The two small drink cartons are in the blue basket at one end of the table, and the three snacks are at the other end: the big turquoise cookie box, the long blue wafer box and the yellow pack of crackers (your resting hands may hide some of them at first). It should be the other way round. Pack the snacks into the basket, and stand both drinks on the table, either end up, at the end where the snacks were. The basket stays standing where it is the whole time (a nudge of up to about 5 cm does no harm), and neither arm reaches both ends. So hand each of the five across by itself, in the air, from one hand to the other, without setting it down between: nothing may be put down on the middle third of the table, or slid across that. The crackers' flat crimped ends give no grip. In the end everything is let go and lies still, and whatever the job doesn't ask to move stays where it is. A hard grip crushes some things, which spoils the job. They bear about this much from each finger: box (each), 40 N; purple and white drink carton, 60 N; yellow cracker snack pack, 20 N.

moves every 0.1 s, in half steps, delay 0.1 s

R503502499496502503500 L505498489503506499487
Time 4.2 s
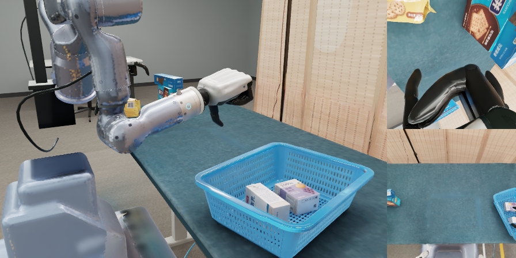C518 R529546437515562577560432543100e469492382 L439560622561575473576455547099e368486597

R508504497494504504500 L513496477507512499487
R526512492489506508500 L532492442512522499494
R539520488485508513500 L550488411514528498500
R553526483479510516500 L562484390515534496500
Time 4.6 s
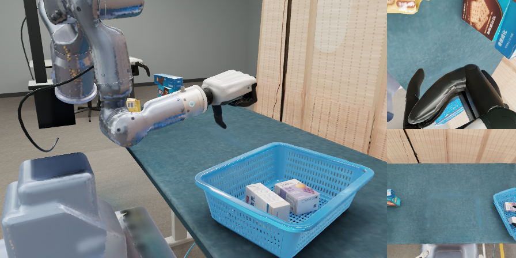C518 R532548436515567572564438545100e470489383 L443559615558577473580452535088e369487598

R559530479475512519500 L563482386515536496500
R563532479472514522500 L565482383515538496500
R563532479472516522500 L565484383517538497500
R563530479473514520500 L564484384519540498500
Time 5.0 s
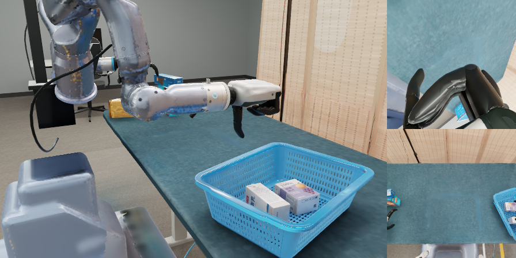C518 R544555432510581558576456548100e475480387 L456555592552580469585448507088e375489600

R565532480474514521500 L563484382517540497500
R565532480474514521500 L563484384517540497500
R562530481475514519500 L563484384517538497500
R553526486476512517500 L564482384519538498500
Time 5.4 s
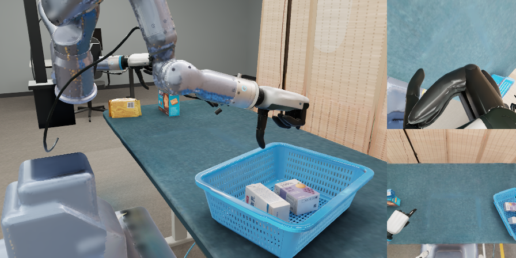C518 R557562427502591540586478546100e481473394 L469552569544584468582448476088e385489602

R543524489479510516500 L563482384516538499500
R529522494484508515500 L561482387517538497500
R520520496488508512500 L559484391519536498500
R510518498492504507500 L550488411516532499500
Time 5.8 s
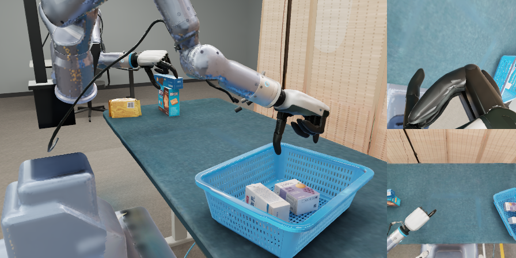C518 R565567425495596527591494541100e486471401 L482549546537588469571452448088e399488602

R506512501496502505500 L540488426512526499500
R503508499 L527494453509516500500
R501504503 L516496468504512500500
L507500486503506499500
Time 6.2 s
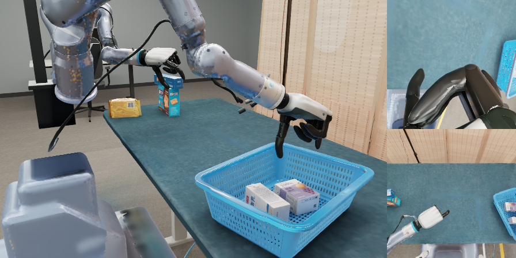C518 R566569424492597524592498540100e488471403 L489547533532590470561456434088e410486600

L504498495
hold
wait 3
R501514498
R501528498
